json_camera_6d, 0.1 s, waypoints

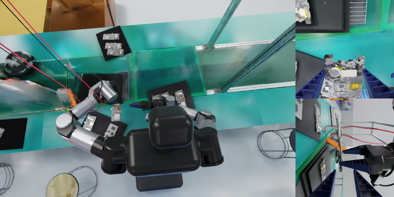R -122 52 1155, -100 9 -1, -1 -30 -95, 35. L -230 36 1168, 0 24 97, 100 -6 1, 71. Camera 1288, -1 -30 -95
{"right": {"position": [-0.122, 0.052, 1.155], "rotation": [0.089, 0.950, -0.300, -0.014, -0.300, -0.954], "gripper": 0.035}, "left": {"position": [-0.230, 0.036, 1.168], "rotation": [-0.062, -0.969, 0.240, 0.998, -0.061, 0.011], "gripper": 0.071}}

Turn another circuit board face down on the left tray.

{"right": {"position": [-0.122, 0.053, 1.155], "rotation": [0.089, 0.951, -0.296, -0.011, -0.296, -0.955], "gripper": 0.036}, "left": {"position": [-0.215, 0.022, 1.161], "rotation": [-0.101, -0.966, 0.236, 0.995, -0.099, 0.022], "gripper": 0.030}}
